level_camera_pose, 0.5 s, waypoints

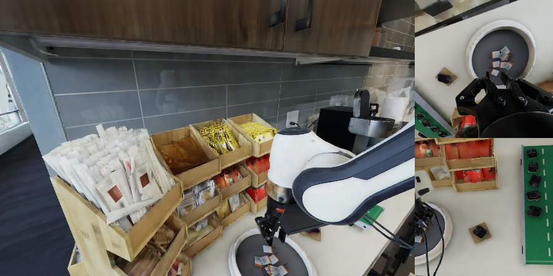R 185 455 375, -2 100 3, -97 -1 -23, 39. Camera 528, -1 32 95, 100 4 0
R546614344498600503403499477039

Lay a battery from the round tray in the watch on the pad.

R532614337500600500403500525039
